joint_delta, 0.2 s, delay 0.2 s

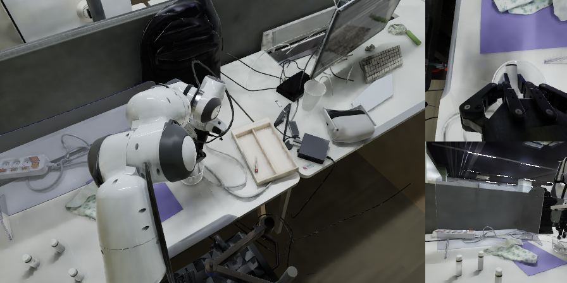R joints -21 44 -24 -92 30 102 33, 463 -319 101, -19 47 -86, 98 3 -20, 22. Camera -114 -67 1078, 51 -32 -80, -53 -85 0

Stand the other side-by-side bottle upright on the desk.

R544385473381462491523478
